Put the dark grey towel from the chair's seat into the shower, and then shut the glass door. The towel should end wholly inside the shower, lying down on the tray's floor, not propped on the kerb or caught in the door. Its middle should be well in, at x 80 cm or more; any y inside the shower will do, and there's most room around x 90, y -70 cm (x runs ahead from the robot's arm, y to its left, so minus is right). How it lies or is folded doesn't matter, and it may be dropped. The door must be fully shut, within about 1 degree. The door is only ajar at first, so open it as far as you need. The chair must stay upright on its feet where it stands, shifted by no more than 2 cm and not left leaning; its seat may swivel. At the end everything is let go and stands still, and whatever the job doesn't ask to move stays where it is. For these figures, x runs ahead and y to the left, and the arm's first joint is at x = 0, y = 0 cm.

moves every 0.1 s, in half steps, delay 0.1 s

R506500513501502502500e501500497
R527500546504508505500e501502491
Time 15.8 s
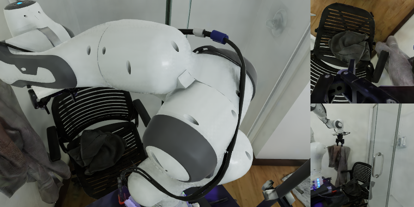C547 R419640372496600498422496437088e518561302

R562500598509518510500e504504480
R610500652515528514500e506508467
R669500693522538518500e509514449
R642496642519528513500e512514450
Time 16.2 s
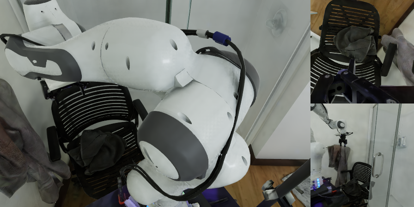C547 R427641386492600502417494445088e518561301

R682494641523534514500e510518436
R718492636529538514500e503524422
R675492599526530511500e502522432
R726494595530536508500e492528421
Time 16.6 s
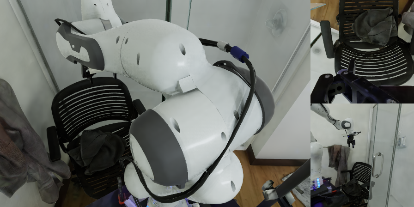C547 R453641411486598513408492461088e517562296

R761492580535542506500e482532414
R705492554530534503500e484528428
R738494533532538501500e469532420
R752494508535540498500e458538419
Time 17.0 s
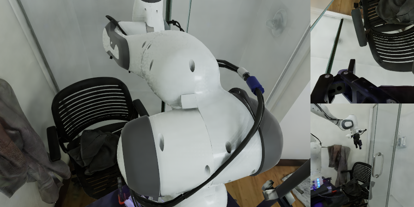C547 R488641425487595529403493479088e514565288

R777494488538544495500e443542417
R706496476527532494500e454536433
R683496456525530492500e451538436
R652492451524526490500e451536444
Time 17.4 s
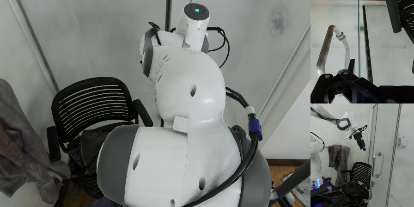C547 R525641426496590544400496499088e508568281

R640492451524524490500e451534450
R609494454519518492500e460530458
R563494466513512494500e473524467
R523492480507504496500
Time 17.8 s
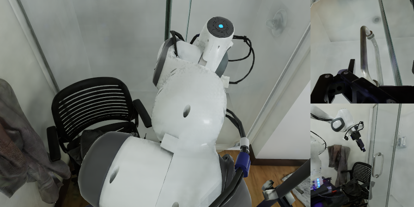C547 R545642420504586552401498511088e502571276

R503490491505500496500
R500490494505500496500
R500490494
R500490494
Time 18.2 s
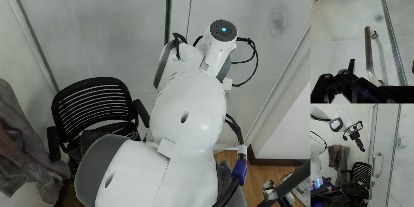C547 R547642419505585553401499512088e501572275

R498492492
R498494494
R498498494
hold
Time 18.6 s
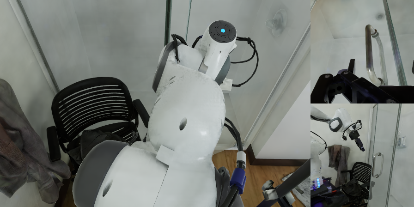C547 R547640418506584554401500511088e501573274

hold
hold
R503500503
R503500503
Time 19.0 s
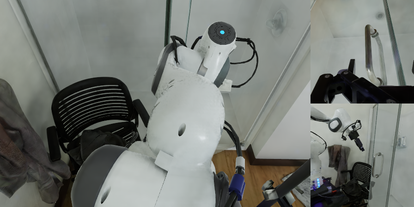C547 R547640418506584555401500511088e500574273

R503500503
R503500503
R503500503
R503500503
R507508517498496501478
R511514528498492501478
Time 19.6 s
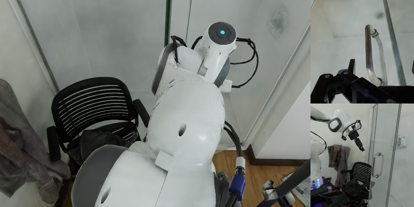C547 R547640418507584555401500512087e501573273

R515524548496486499479
R516534564496480499500
R519540580494476500500
R520546590494472500500
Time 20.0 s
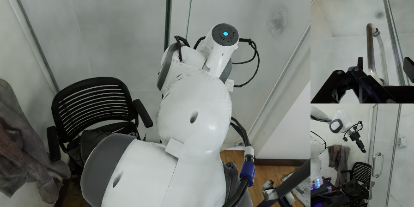C547 R549643422504583555400500507066e505570279

R521550594494474500500
R519550595494474502500
R513552588496478501500
R508550581496482501500
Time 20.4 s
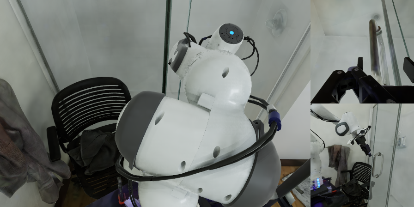C547 R552649431500585553400501498066e514564290

R501552571498488501500
R497554564499490503500
R494552554501492502500
R494548548
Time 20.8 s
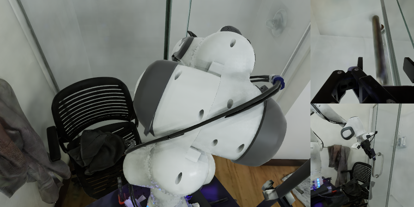C547 R553657439497585552400501493066e519561303

R497532537500496500460
R496518528500496500460
R496506520501496502460
R495502518501496502460
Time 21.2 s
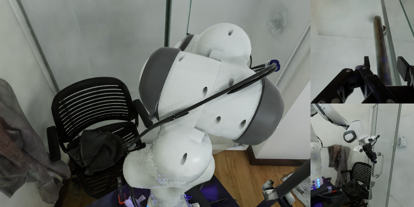C547 R553662442497586552400501492040e520560309

R494500514501496502469
R494502514501496502477
R494502514501496502481
R494502514501496502480
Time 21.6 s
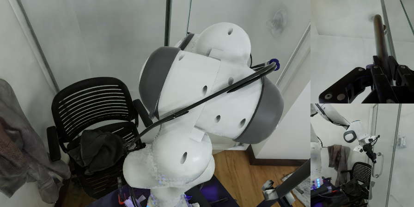C547 R553662443496585552400501492020e520560310

R495502512500498500480
R495502512
R497502509
R498502507
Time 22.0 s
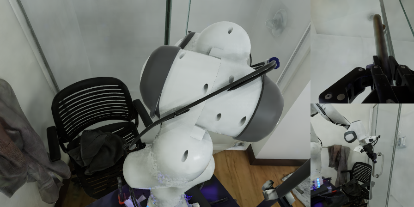C547 R553662444495585553400500491020e521560311

hold
R507502489
R514502477
R520502464
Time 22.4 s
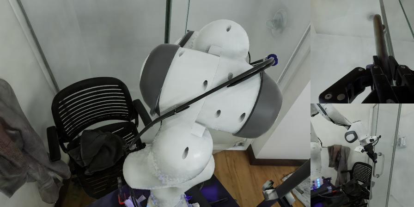C547 R552662445495585552400500490020e521560312

R526502454
R533502444
R538502434
R544502426
R549502416498498501490
R556502405
R562502395
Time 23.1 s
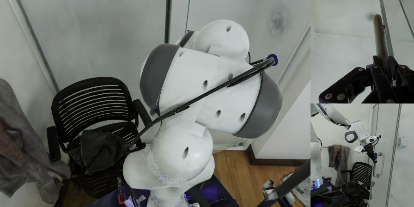C547 R552662445495585552401501489020e521560311

R570502386499498503490
R573500379
R580500373501500502490
R585500369502500499490
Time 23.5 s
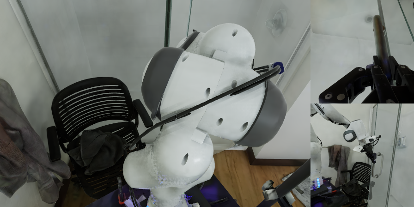C547 R554662441492586551401500485020e521560308

R578500382
R582500380
R586500379502504499490
R593500375
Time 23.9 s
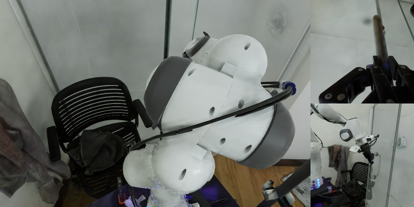C547 R558662433490585551402499481020e522562302

R585500388
R592500384501506497490
R597500382501504497490
R603500378501504496490
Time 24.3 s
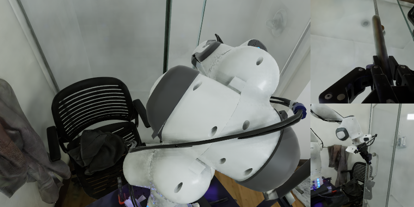C547 R563662426487585550403498478020e523563296

R592500392503506495490
R598500390503508495490
R602500391502508493490
R608500389502506493490
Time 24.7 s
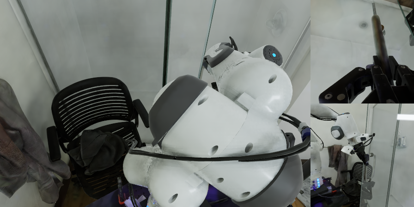C547 R569662418484585550404497474020e523565291

R615500385500506494490
R603500399500508494490
R607500400500508492490
R610500401498510492490
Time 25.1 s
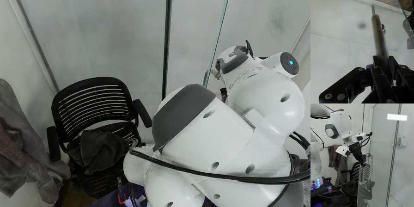C547 R575662410481584550405497470020e523567287

R610500403498508492490
R611500405498508492490
R612500409498510492490
R609500414498512492490
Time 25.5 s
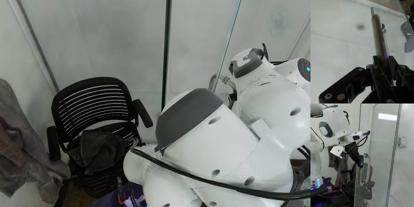C547 R582662404479584550406497465020e524568284

R603500420497514490490
R599500428497514490490
R562500458495514491490
R527500487495514491490
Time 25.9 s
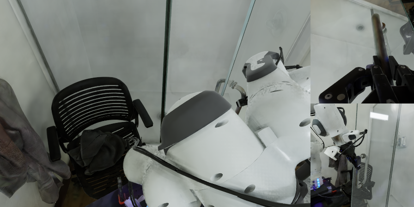C547 R588662398477583550407497464020e524568283

R515500495495514491490
R514500498495514491528
R514500498495514491528
R514500498498514492528
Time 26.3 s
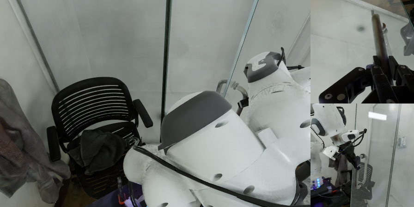C547 R589661398479584550407498464025e524568283

R506502492496510495519
R498506486495508497506
R493506485494508500500
R491506486496506499500
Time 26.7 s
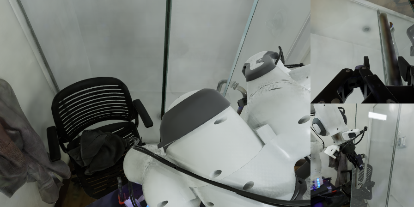C547 R592661399483584551405500467048e524568284

R490506488
R491506490
R492502494
R493498498
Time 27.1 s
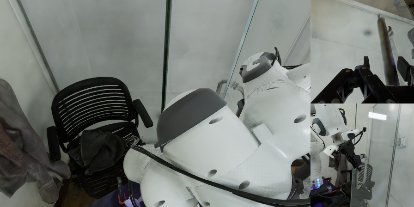C547 R591662397485586549405500470049e523568284

R494494502
R500462485
R505434469
R496400445501502502500
